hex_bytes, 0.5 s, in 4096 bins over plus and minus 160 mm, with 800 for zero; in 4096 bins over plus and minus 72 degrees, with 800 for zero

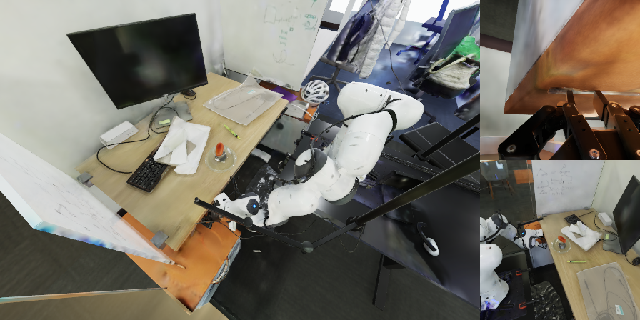R -203 937 288, -77 64 7, -11 -2 -99, 31. Camera 801, 0 82 57, 100 0 0

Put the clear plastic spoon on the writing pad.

7FD7FB8028008007F9A67
